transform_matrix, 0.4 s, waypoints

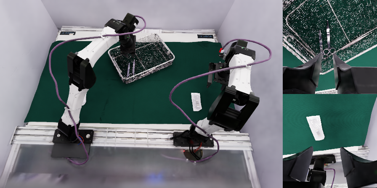R 236 -404 147, 18 -2 -98, -17 -99 -1, 64. L 435 31 131, 37 -13 -92, -7 -99 11, 27. Camera -185 -47 869, 45 1 -89, 3 -100 0
right matrix: 0.968 -0.170 0.183 0.236 -0.168 -0.985 -0.023 -0.404 0.184 -0.009 -0.983 0.147; gripper: 0.064
left matrix: 0.928 -0.069 0.366 0.435 -0.023 -0.991 -0.129 0.031 0.372 0.111 -0.922 0.131; gripper: 0.027

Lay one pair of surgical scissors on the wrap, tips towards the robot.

left matrix: 0.964 -0.048 0.263 0.436 -0.040 -0.999 -0.033 0.019 0.264 0.022 -0.964 0.051; gripper: 0.026
